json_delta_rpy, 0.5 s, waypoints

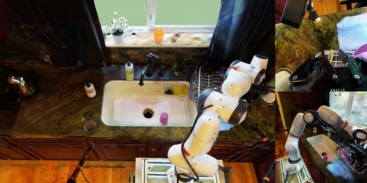R 439 -421 175, -35 -6 -94, 10 99 -10, 44. Camera -267 269 1423, 52 3 -86, 5 -100 0

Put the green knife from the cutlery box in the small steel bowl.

{"arm": {"position": {"x": 1.6, "y": -2.0, "z": 0.3}, "rotation": {"roll": 0.1, "pitch": 0.4, "yaw": -0.3}, "grip": 0.01}}
